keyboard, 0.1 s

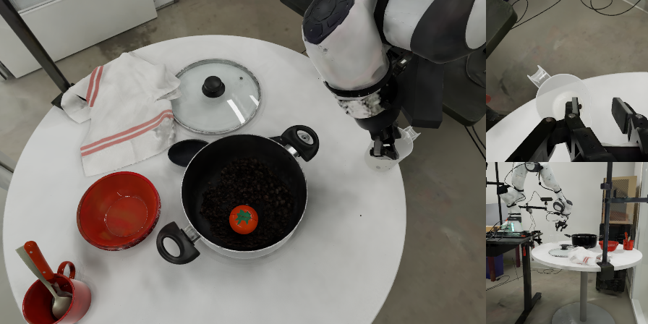R 296 531 310, 58 81 -8, -27 10 -96, 42. Camera 663, 0 89 46, 100 0 0

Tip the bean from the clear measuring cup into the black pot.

> d5 f13 x1
